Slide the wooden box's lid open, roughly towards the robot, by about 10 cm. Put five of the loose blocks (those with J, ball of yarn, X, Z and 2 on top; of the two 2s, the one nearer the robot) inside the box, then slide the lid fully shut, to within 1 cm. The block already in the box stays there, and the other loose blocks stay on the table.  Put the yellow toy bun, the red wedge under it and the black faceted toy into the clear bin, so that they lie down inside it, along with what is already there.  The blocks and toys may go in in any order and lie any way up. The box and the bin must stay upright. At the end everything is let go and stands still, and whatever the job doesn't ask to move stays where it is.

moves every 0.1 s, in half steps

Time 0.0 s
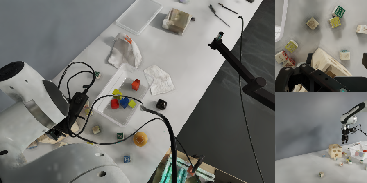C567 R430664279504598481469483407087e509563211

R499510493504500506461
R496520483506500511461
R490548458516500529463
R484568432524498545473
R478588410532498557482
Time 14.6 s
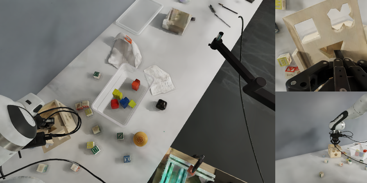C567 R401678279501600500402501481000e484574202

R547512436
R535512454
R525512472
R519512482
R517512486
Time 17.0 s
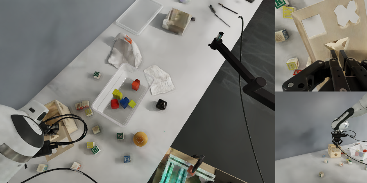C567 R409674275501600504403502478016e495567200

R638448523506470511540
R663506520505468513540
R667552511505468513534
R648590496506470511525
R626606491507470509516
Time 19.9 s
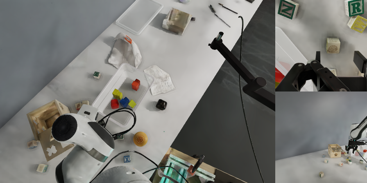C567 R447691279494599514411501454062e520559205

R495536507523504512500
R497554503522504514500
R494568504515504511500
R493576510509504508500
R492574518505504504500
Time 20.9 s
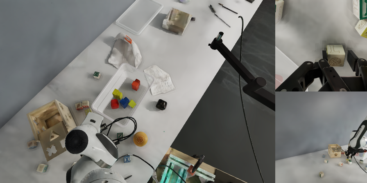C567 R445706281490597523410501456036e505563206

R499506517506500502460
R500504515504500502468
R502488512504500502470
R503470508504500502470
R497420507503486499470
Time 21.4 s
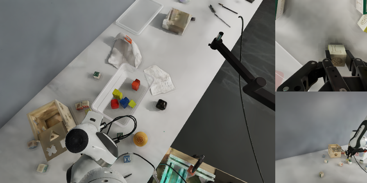C567 R445704283489596525411502455030e506563206

R491376501502472496490
R469338502499468497490
R451316507496466498490
R425320513496470498490
R404334520497470497490
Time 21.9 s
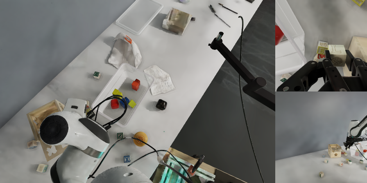C567 R436676288486596524422504438030e521559204

R375370518497472492490
R351400516497472488490
R331458514496470479490
R318506517495468472490
R342570519495466465490
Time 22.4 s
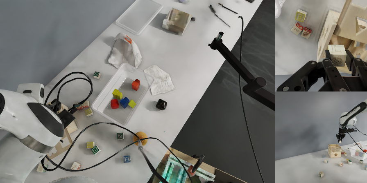C567 R409659288486598517435503424030e507563203

R372614525496462463490
R419628531496464463490
R455620533495464467490
R478590530494470473490
R490566524492474479490
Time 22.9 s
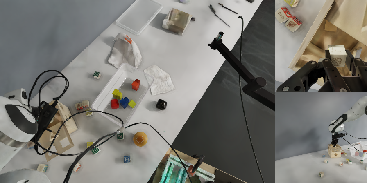C567 R397681291502599512456512411030e481578206

R495552517494482489490
R494550513496490494490
R499548508497496497490
R497548507
R494534508
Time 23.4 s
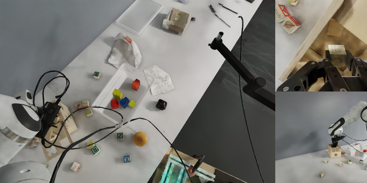C567 R397690292506599509462511408030e476583209

R492520509
R492508509
R491500507
R493500506
R497500503
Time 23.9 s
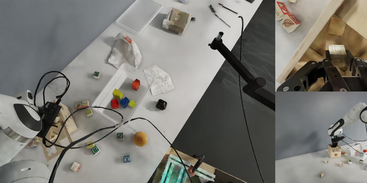C567 R396692293505599510462511408030e475584209

hold
hold
hold
hold
hold
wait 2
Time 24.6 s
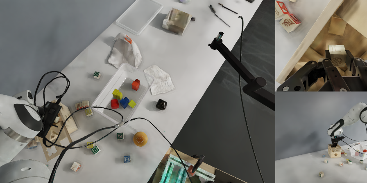C567 R396692293505599510462511408030e475584209

R500498500500500500514
R500498500500500500510
R500498500500500500510
hold
R499482497
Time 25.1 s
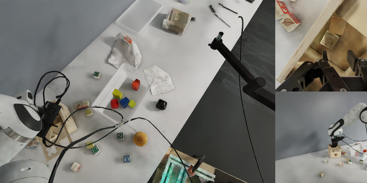C567 R396692293505599510462511408041e475584209

R500466496
R499438493
R504416486
R508400477497516497522
R513390471497534497522
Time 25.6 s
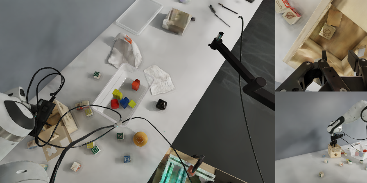C567 R393682293502600510460510409047e477582208

R506392435497560497519
R497396401497580497510
R487428359496592498500
R483458333498600499500
R488504325498602499500
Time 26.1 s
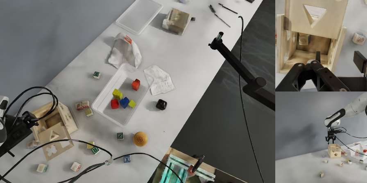C567 R386668273503600505421505438062e480577202

R502540324496604498500
R517574335496604500500
R522594348497604503500
R529602367498602506500
R536600381498598506500
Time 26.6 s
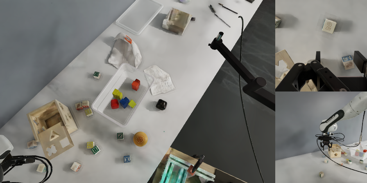C567 R382683244503600501400503496062e480575191

R537576409498578506500
R537554433498560506500
R532524461498538504500
R528506480497524501500
R527494488497514501500
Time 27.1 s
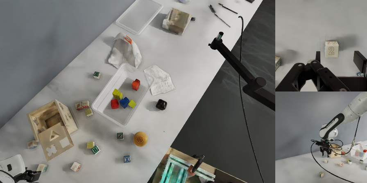C567 R384693235501600501403501523062e481575187

R524490491497510501500
R523490488498508499500
R522490485498508499500
R519492486498506499500
R516494489
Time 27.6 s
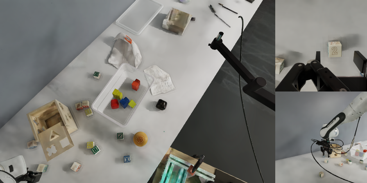C567 R386692234501600500404501527062e482574187

R511496496
R504498500
R500500504
R498502506
R496502505
R496502505
R496502505
R496502505
R497502503
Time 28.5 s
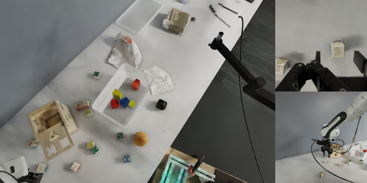C567 R388691233501600499404501527062e484573187

R497502503
R497502503
R497502503
R490512513502498501500
R483522523502494501500
R480540526500494500500
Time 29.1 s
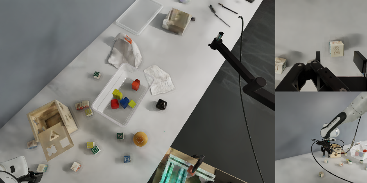C567 R387692235501600500404500527062e483574187

R480556526500492500500
R483566519498492499500
R484572511496494500500
R485568504495496502500
R486560503495496502500
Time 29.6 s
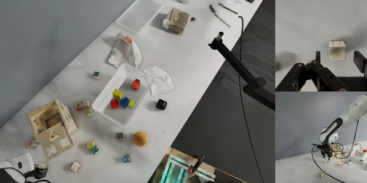C567 R386703237502600502403501526062e477578187

R487542501495496502460
R487526501495496502460
R487514501494496504460
R487506499494496504460
R489504500494496504460
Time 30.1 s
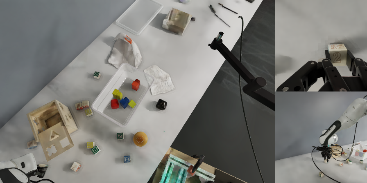C567 R386707238502600503403501525031e475581186

R492504499492496503469
R492488499492496503470
R494472499495498502470
R491430505495496502490
R491390507495496502490
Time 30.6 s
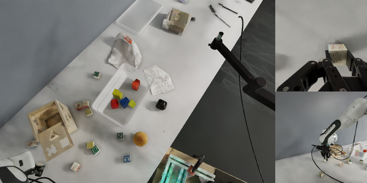C567 R383703239499600502403499524031e475580188

R494350530493494501490
R498326551494492499490
R507326579492492499490
R514336598492492499490
R525362620491490496490
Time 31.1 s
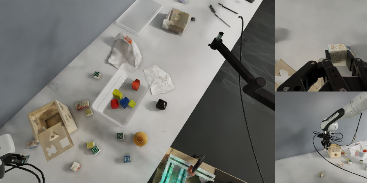C567 R380674251496600498402496521031e481575194

R532382633490490493490
R543418647489488491490
R545446652487488490490
R547502644485488489490
R546550635483486488490
